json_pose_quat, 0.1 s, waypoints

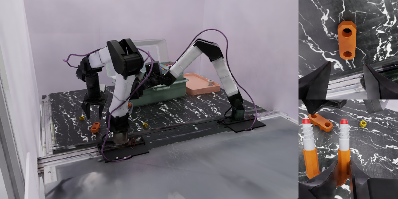R 236 214 122, -1 98 -20, 97 6 25, 17. L 172 378 75, 15 -6 -99, -41 -91 -1, 51. Camera -919 553 583, 86 -35 -37, -38 -93 0
{"right": {"position": [0.236, 0.214, 0.122], "rotation": [0.390, -0.470, -0.615, -0.499], "gripper": 0.017}, "left": {"position": [0.172, 0.378, 0.075], "rotation": [0.014, 0.974, -0.212, 0.080], "gripper": 0.051}}

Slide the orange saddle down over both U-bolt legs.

{"right": {"position": [0.237, 0.214, 0.122], "rotation": [0.391, -0.472, -0.615, -0.497], "gripper": 0.000}, "left": {"position": [0.183, 0.379, 0.035], "rotation": [0.014, 0.974, -0.212, 0.081]}}
